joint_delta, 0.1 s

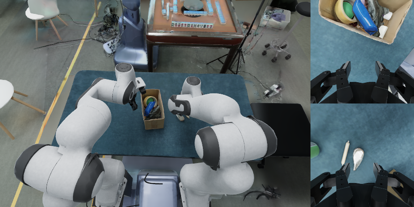R joints -2 -5 12 -150 2 146 86, 430 -172 139, 1 1 -100, -84 54 -1, 48. L joints 1 -24 -15 -148 -6 125 3, 392 150 254, 1 1 -100, -85 -53 -2, 51. Camera -114 -19 1136, 51 3 -86, 6 -100 0

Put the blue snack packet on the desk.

R500608504555447540622499 L511568469535493529395501
